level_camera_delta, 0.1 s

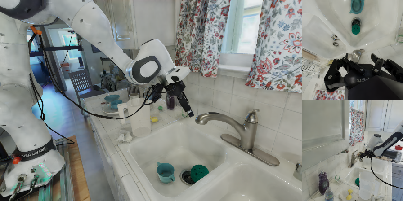R 150 317 593, 47 88 -3, 5 1 100, 88. Camera 532, -3 39 92, 100 8 0

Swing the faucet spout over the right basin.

R532522497501502496500
